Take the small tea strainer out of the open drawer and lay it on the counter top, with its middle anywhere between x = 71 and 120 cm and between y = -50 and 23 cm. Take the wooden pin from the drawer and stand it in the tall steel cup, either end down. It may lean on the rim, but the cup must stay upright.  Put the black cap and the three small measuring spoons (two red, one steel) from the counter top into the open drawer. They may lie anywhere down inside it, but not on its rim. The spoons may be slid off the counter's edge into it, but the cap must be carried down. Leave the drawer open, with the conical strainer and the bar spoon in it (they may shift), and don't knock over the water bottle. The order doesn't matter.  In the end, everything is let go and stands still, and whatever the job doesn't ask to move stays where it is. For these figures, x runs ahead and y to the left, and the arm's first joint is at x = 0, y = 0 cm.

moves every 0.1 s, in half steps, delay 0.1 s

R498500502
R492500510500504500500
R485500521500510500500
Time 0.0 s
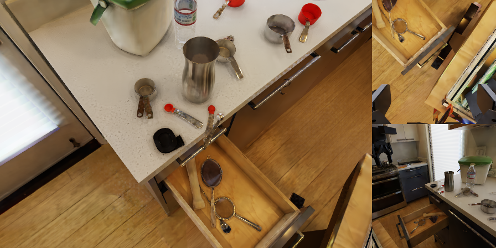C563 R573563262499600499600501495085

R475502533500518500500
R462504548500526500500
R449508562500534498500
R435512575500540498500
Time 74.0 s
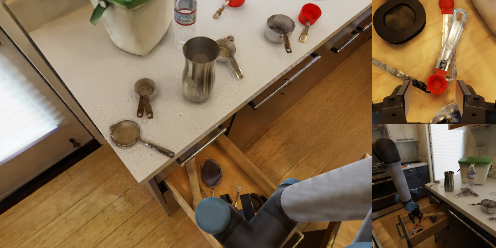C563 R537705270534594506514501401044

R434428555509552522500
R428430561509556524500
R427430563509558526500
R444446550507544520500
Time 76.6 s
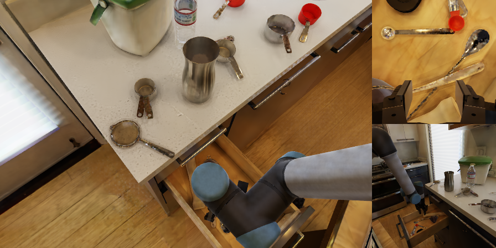C563 R522692282516599504466509406044

R463528532521578533500
R461526532522584537500
R461524534520588541500
R461522532518588543500
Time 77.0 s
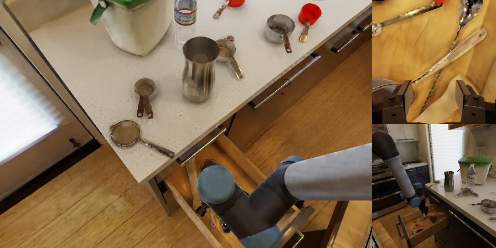C563 R518695285506599509438511423044

R463518532516588543500
R465514529512584544500
R469510527510578542500
R473506523508570540500
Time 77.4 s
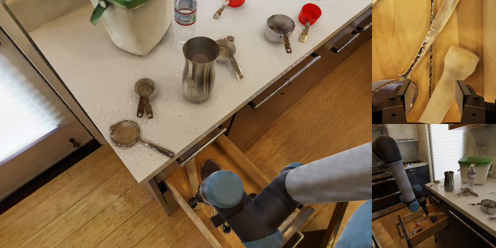C563 R513698289493598517413502451044

R477504519506560536500
R483502515503550530500
R486502511503536522500
R492502508501524516500
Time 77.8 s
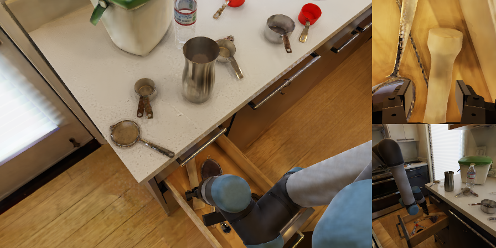C563 R510698291483596523404489475044

R496502504500514510500
R498500504500508506500
hold
hold
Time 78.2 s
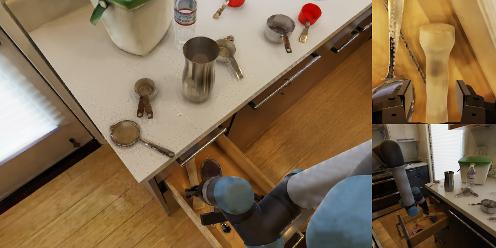C563 R510698292481595524403485482044

hold
hold
hold
hold
